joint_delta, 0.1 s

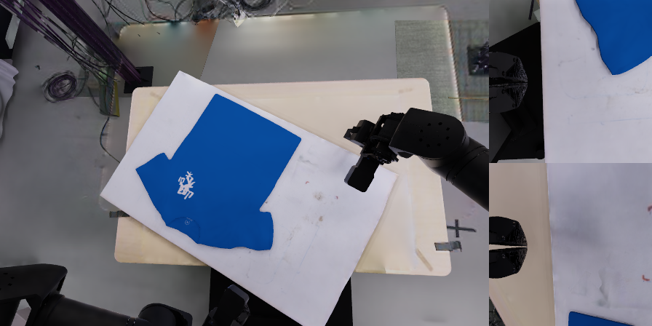R joints -63 -36 91 -64 42 -19 42, 538 -212 70, 28 9 -96, 42 88 21, 0. L joints 129 128 51 -133 88 3 60, 75 92 73, 14 -24 -96, -50 -85 13, 0. Camera 297 -3 881, 20 12 -97, 2 -99 -12

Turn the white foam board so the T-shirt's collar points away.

R512530512560512492461500 L518522501551494486474501
